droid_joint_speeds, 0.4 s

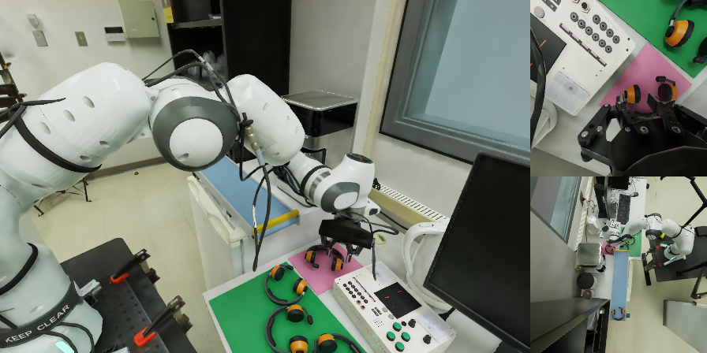R joints -22 58 4 -80 -6 136 -37, 670 -226 69, -3 1 -100, -39 92 2, 50. Camera 106 -503 697, 59 64 -50, 73 -68 -1

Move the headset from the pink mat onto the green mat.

[0.00, 0.14, 0.00, 0.09, 0.00, 0.06, -0.02, 0.43]
